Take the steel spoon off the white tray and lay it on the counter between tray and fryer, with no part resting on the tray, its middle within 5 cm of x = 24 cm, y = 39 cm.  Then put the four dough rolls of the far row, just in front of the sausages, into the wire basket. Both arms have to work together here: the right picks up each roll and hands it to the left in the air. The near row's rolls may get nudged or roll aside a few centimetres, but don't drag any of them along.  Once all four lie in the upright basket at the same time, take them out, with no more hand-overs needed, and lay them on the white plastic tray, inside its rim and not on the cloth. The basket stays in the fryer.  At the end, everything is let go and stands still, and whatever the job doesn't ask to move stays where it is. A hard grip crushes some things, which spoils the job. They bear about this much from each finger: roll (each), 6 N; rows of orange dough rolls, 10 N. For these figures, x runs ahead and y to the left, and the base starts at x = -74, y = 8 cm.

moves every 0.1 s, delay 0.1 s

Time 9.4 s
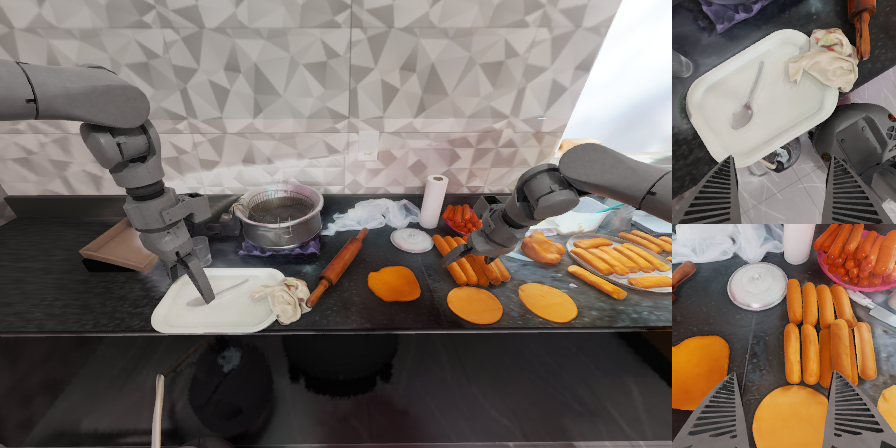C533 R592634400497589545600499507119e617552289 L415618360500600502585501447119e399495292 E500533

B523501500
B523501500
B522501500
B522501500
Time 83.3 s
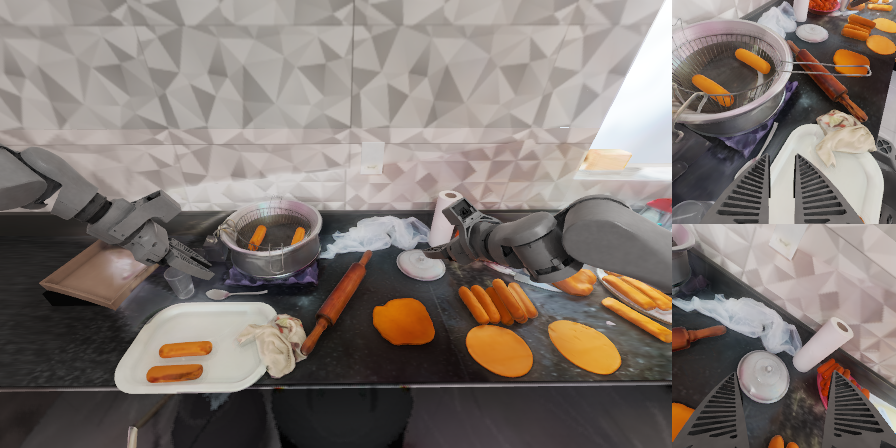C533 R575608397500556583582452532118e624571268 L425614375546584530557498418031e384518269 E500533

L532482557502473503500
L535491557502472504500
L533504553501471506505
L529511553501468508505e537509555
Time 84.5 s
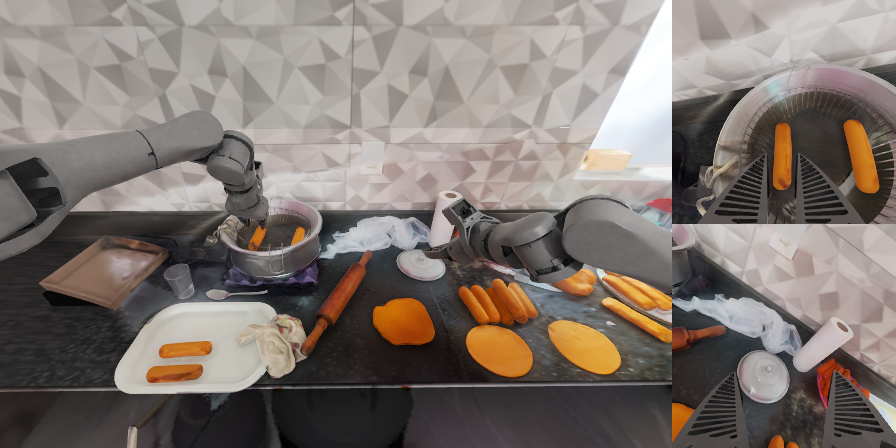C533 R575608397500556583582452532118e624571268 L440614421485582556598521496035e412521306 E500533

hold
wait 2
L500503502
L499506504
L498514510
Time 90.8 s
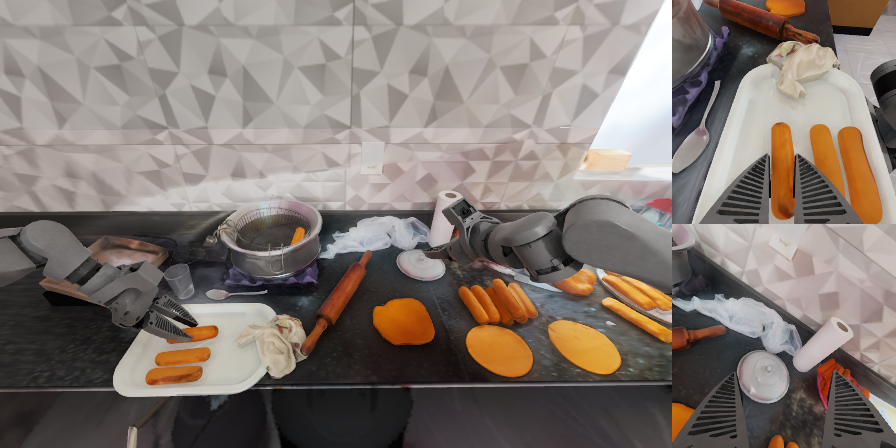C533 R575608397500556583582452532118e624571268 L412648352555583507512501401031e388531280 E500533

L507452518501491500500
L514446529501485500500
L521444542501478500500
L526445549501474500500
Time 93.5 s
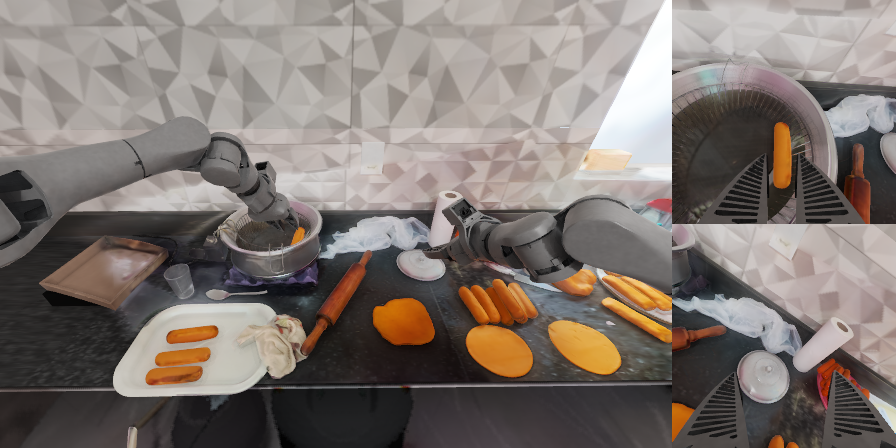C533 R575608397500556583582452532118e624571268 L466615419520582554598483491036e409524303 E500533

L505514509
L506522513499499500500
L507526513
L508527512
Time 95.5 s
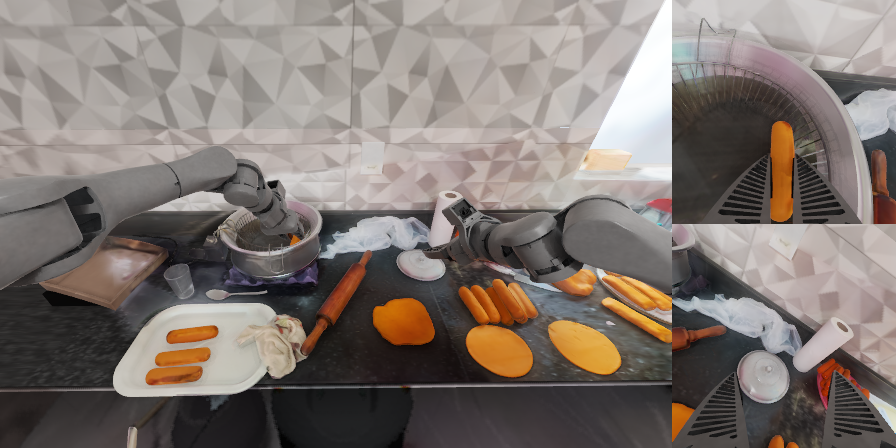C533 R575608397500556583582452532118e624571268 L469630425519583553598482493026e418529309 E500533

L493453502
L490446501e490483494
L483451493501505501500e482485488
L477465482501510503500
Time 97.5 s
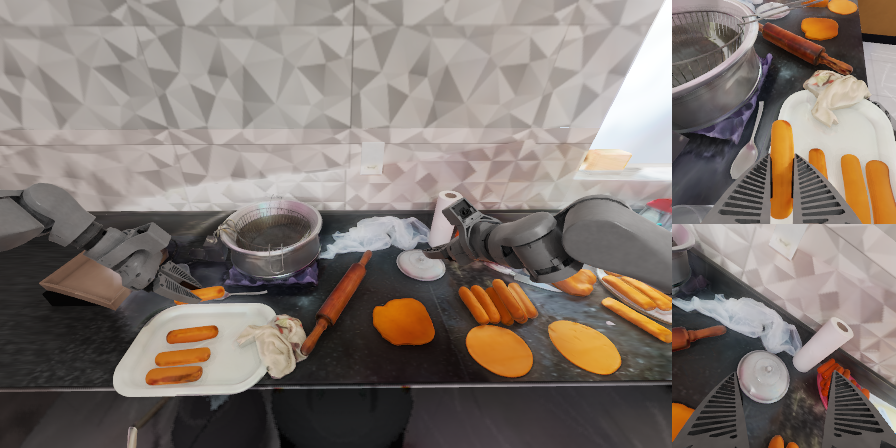C533 R575608397500556583582452532118e624571268 L414633368552583517525504403026e387527278 E500533

L498509495500504500500
L500504498
hold
hold
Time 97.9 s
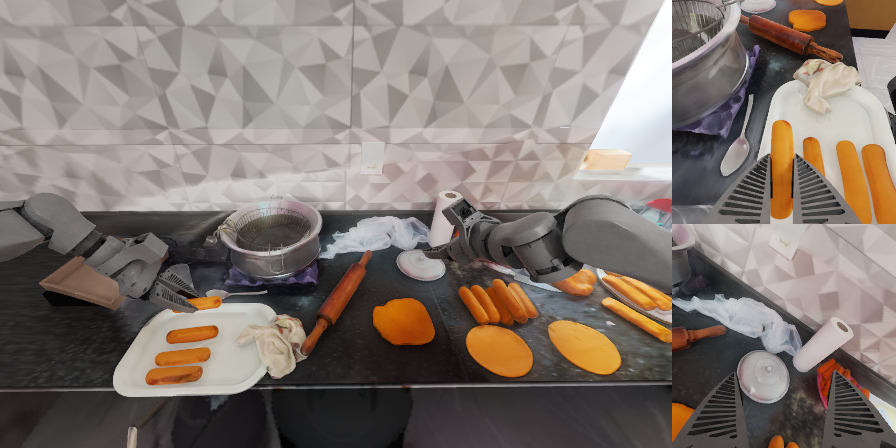C533 R575608397500556583582452532118e624571268 L412639365553584513518504402026e389530282 E500533

hold
L501503499
L500507499
L500516498
L500522497
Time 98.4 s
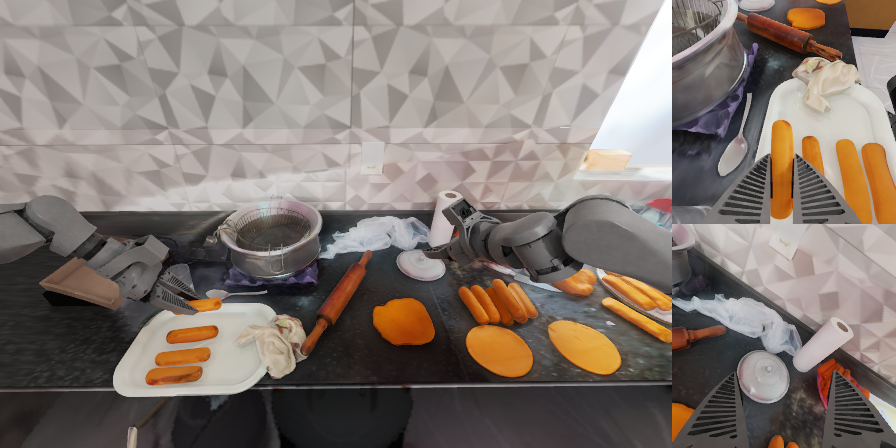C533 R575608397500556583582452532118e624571268 L412641364553584513517504402026e390531282 E500533

L501522497
L502519498
L502512500
L502506501
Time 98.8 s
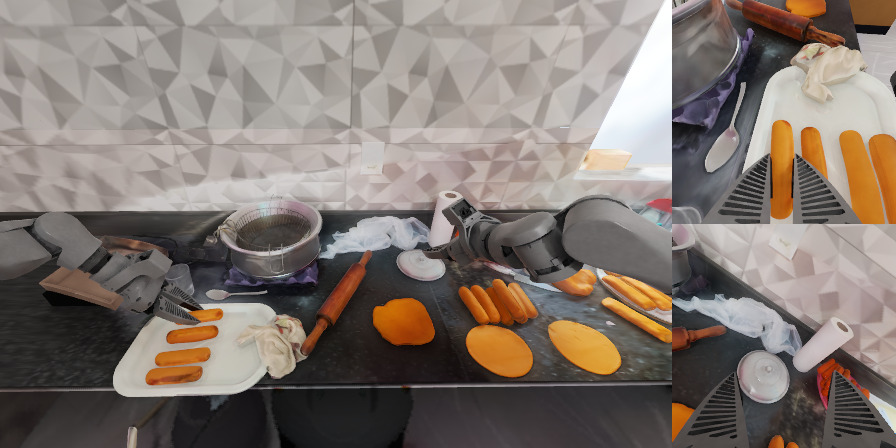C533 R575608397500556583582452532118e624571268 L412649363553584513517504402026e391535284 E500533

L502501502501500499506
L501499502501500499506
L501494502e499492500
L502489501e497488498
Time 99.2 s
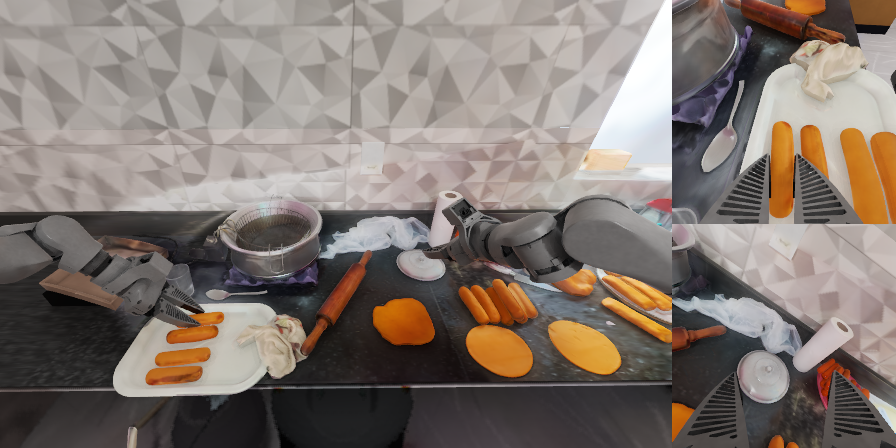C533 R575608397500556583582452532118e624571268 L412650362553584512517504401031e391535284 E500533

L500470505502499500500
L499458505502498500500
L492451500500496503500
L487445499498494504500
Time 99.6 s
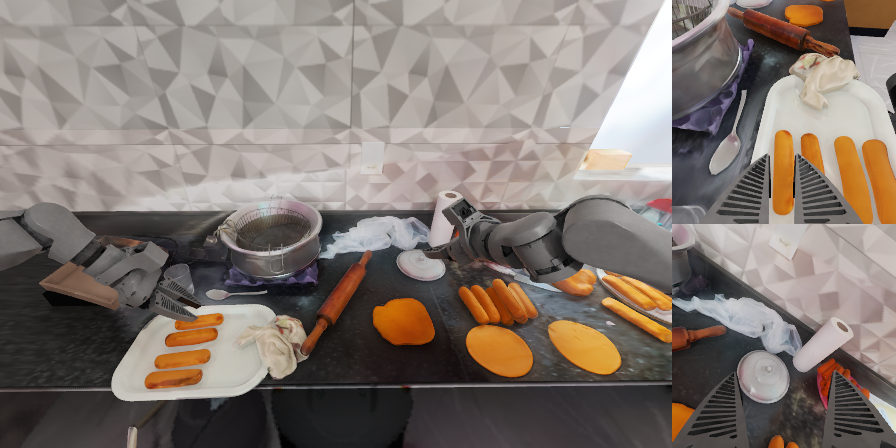C533 R575608397500556583582452532118e624571268 L412640361552584513518504402031e388529280 E500533

L484446499498492505540
L482452498498491506540
L487465498499493505540
L491475500500495503540
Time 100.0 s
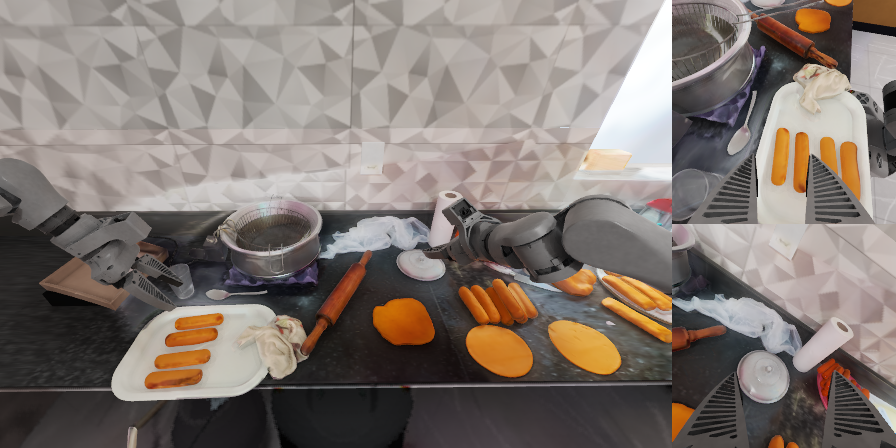C533 R575608397500556583582452532118e624571268 L406623359545588514527501404072e384520269 E500533

L496487501500498501540
L498493502500499500525
L499497502500500500510
L500497502
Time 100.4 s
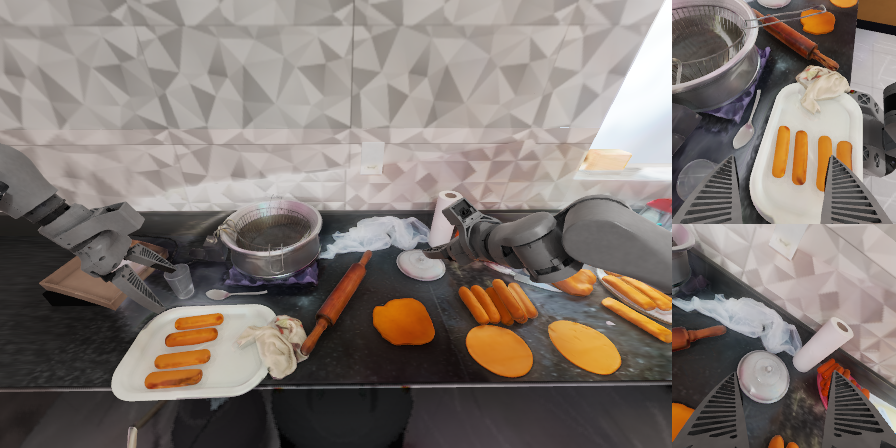C533 R575608397500556583582452532118e624571268 L405619359543589514530501405117e383518267 E500533

L500497502
L500497502
L500498501
hold
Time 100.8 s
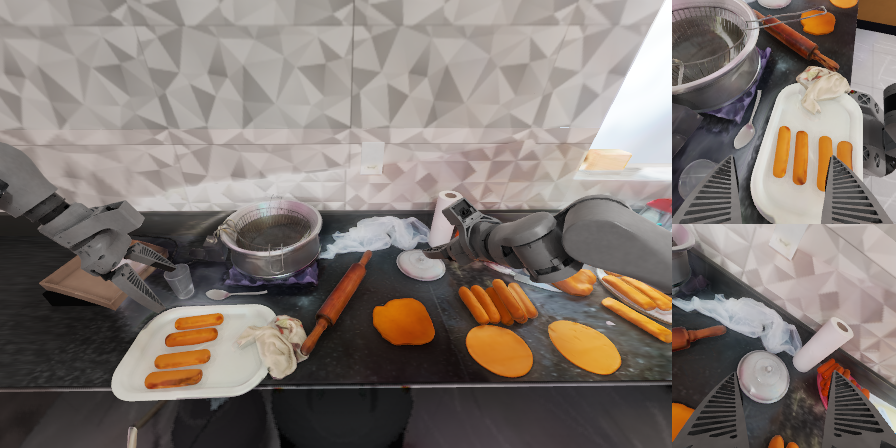C533 R575608397500556583582452532118e624571268 L404618359543589514530501405118e383518267 E500533

hold
hold
hold
hold
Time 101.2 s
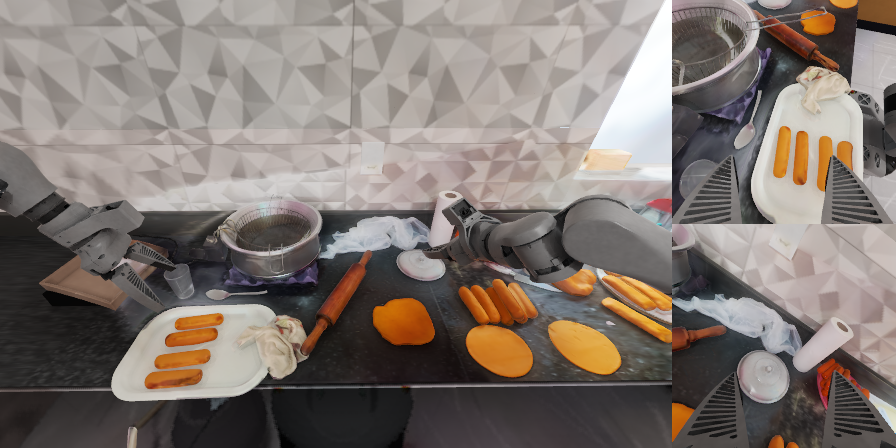C533 R575608397500556583582452532118e624571268 L405618359543589514530501404118e383518267 E500533

hold
hold
hold
hold
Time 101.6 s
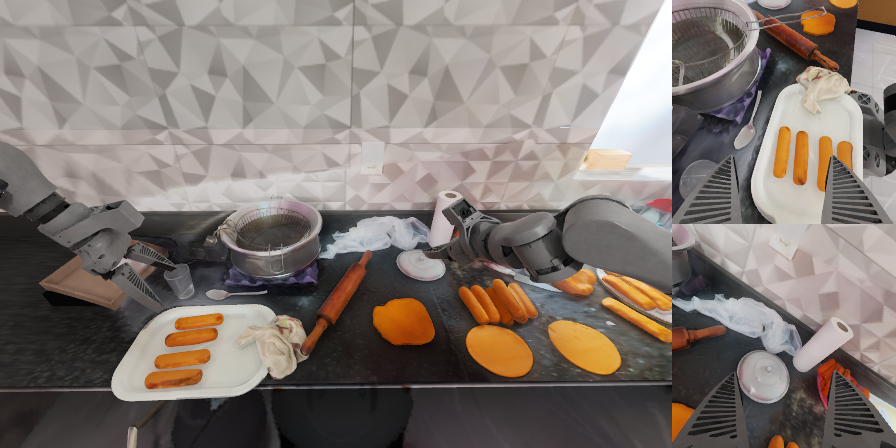C533 R575608397500556583582452532118e624571268 L405618359543589514530501404118e383518267 E500533

hold
hold
hold
hold
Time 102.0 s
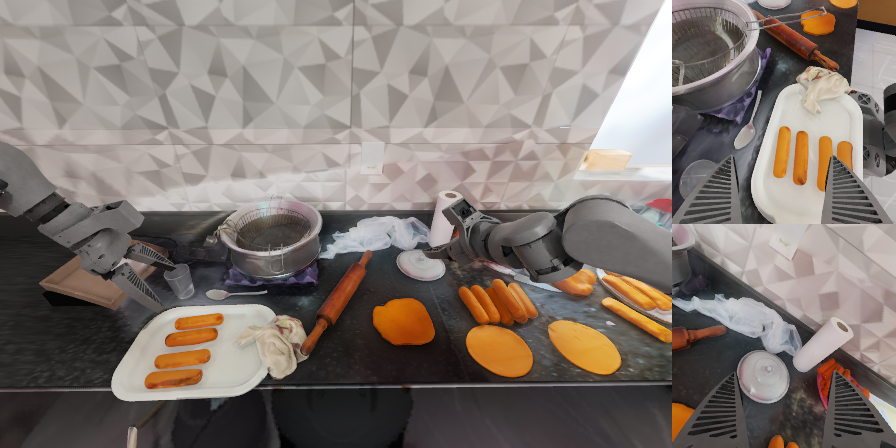C533 R575608397500556583582452532118e624571268 L405618359543589514530501404118e383518267 E500533

done
